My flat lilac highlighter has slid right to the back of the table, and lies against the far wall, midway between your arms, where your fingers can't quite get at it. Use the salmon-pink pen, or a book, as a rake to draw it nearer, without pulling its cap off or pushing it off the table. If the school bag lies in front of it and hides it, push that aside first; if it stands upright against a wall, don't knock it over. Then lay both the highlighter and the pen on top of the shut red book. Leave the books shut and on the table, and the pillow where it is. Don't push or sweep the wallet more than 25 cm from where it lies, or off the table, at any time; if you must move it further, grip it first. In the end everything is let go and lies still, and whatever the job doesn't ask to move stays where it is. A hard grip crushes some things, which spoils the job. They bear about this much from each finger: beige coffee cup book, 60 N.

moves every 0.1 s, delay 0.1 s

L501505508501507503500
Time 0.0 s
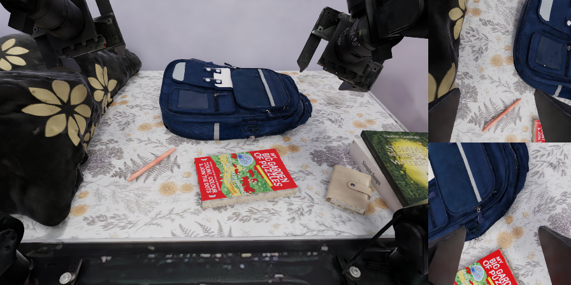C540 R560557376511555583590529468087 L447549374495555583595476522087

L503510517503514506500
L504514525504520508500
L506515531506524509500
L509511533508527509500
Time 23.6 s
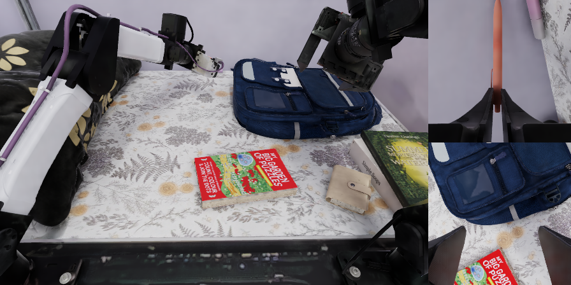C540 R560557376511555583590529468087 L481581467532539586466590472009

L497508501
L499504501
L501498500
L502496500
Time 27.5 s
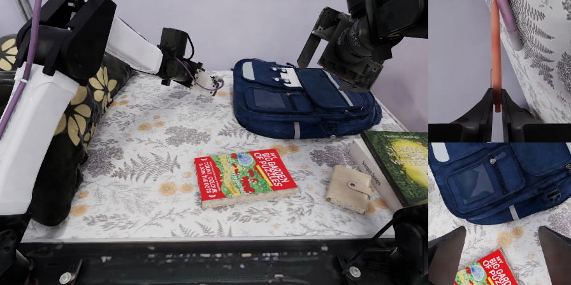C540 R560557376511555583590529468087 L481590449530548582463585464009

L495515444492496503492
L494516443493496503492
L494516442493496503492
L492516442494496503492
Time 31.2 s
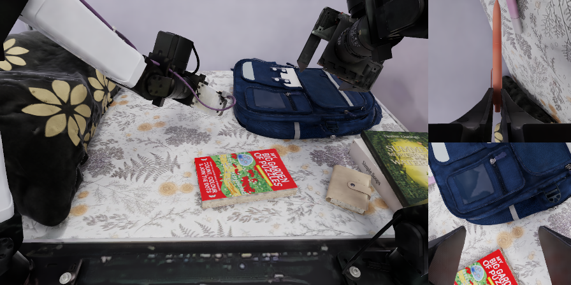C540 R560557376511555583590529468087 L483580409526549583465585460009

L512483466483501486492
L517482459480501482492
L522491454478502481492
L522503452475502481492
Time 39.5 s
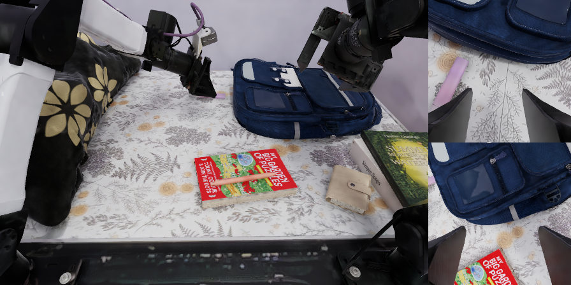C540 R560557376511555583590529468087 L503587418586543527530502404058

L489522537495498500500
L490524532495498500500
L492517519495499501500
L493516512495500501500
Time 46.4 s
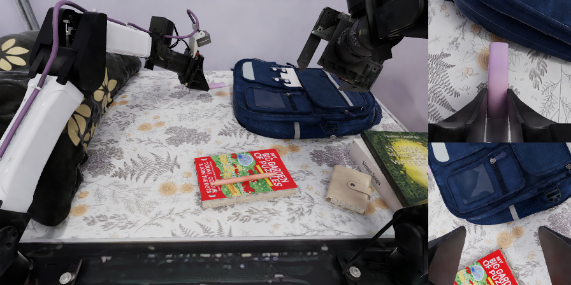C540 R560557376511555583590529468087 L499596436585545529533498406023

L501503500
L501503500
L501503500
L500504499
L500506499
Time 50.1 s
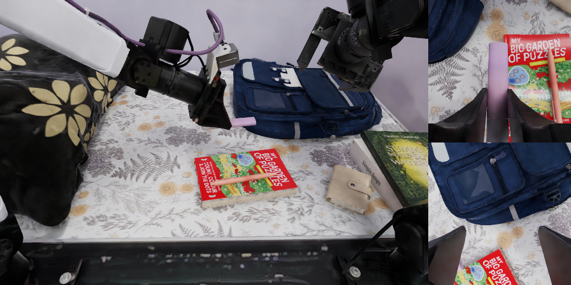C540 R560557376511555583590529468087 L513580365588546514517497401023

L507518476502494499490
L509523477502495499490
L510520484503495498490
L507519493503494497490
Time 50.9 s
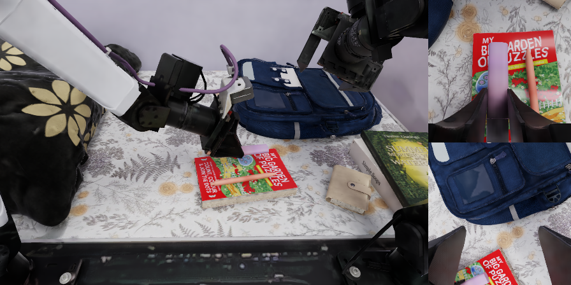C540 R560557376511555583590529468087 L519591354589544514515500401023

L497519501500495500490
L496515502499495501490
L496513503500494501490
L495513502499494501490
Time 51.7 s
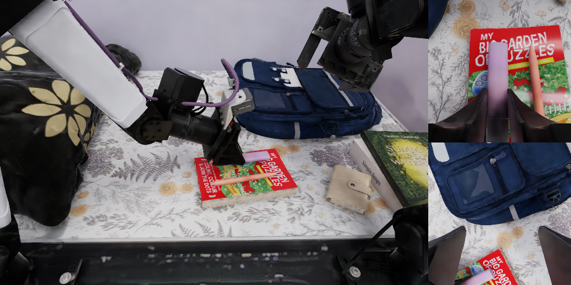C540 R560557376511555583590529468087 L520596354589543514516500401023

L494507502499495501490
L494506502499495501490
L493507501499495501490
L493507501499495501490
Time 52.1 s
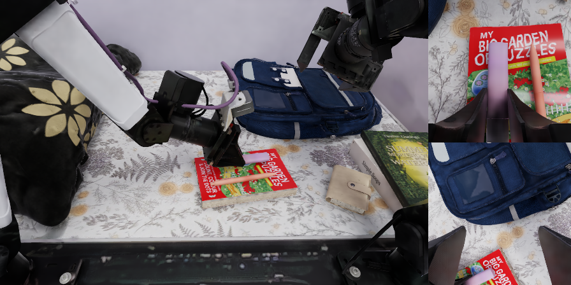C540 R560557376511555583590529468087 L520597354589543514516500401023

L494506501499495501490
L497503502499496501490
L499500503
L500500501
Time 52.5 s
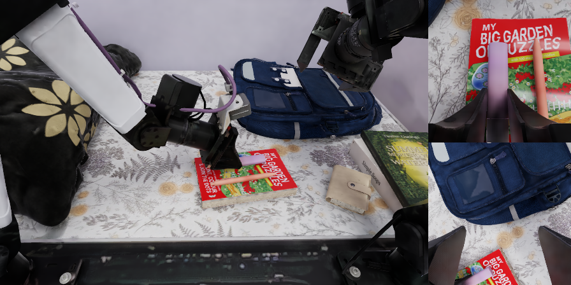C540 R560557376511555583590529468087 L519599354588544518520499402023

hold
hold
hold
hold
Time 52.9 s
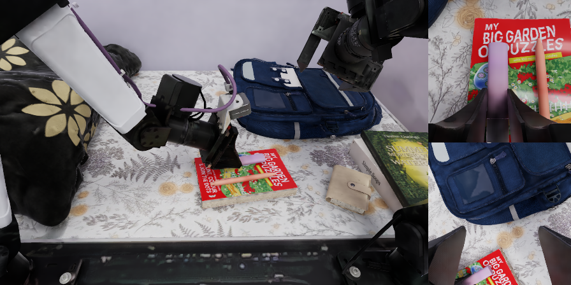C540 R560557376511555583590529468087 L519599354588544519521499402023

L500500499500501500505
hold
hold
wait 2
L500499499500501500514
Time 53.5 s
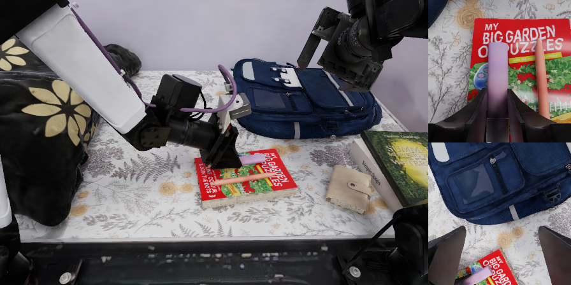C540 R560557376511555583590529468087 L519599354588544519521499402023

L500498499500501500512
L500491499500501500518
L499485499500501500508
L495472498500501500510
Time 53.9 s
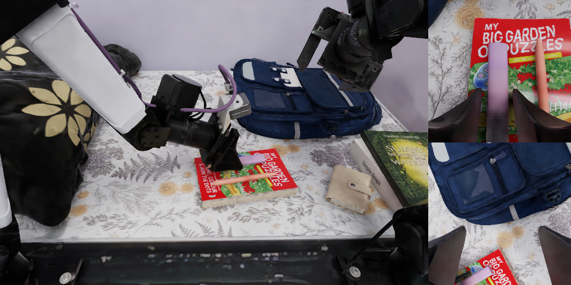C540 R560557376511555583590529468087 L519599354588545518521499402039

L492459498501501499505
L486445497501501499510
L480440497501501499508
L473440497500501500512
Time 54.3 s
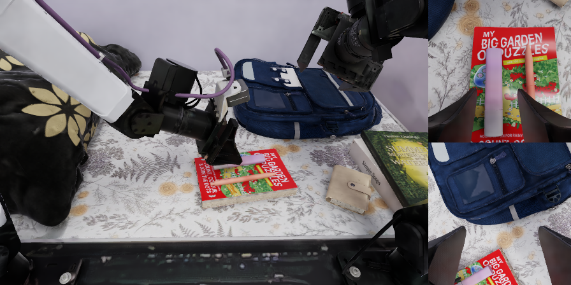C540 R560557376511555583590529468087 L516588352588544518521499402050

L469441497499501501508
L477461496499502502505
L486481495498502503500
L493498495497502504500
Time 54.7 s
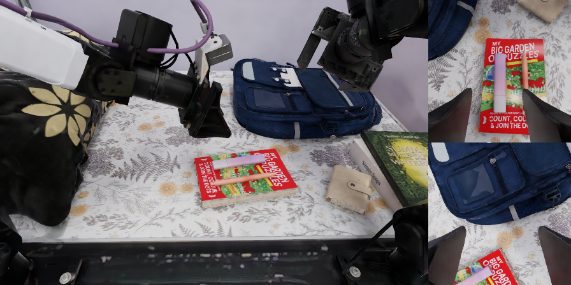C540 R560557376511555583590529468087 L510571352589541520522501402059

L495505497497502504500
L498500499499502502500
L499497501
L500496502
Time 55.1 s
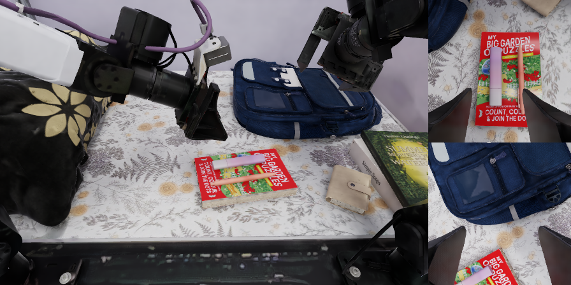C540 R560557376511555583590529468087 L508572351588544518520499402059

L500496503
L500498502
hold
hold
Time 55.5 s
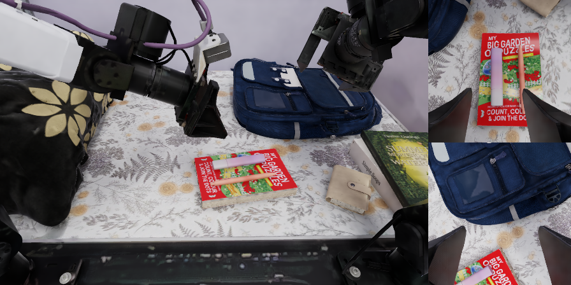C540 R560557376511555583590529468087 L508571351588544517519500402059

hold
hold
hold
hold
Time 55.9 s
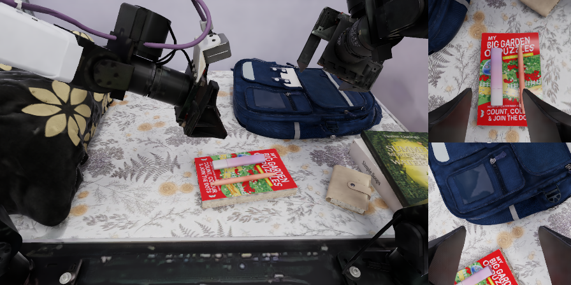C540 R560557376511555583590529468087 L508571351588544517519500402059

hold
hold
hold
hold
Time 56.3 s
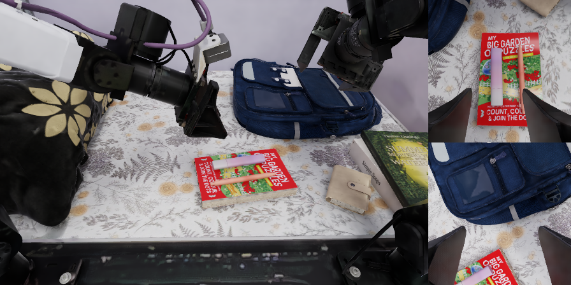C540 R560557376511555583590529468087 L508571351588544517519500402059

hold
hold
hold
hold
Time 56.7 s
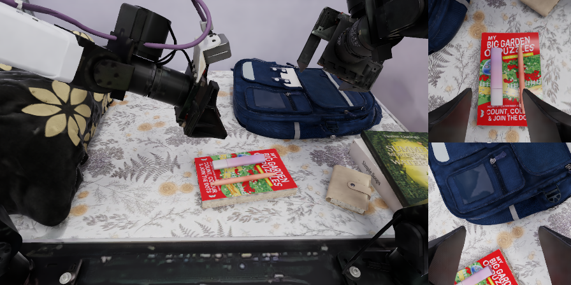C540 R560557376511555583590529468087 L508571351588544517519500402059

done
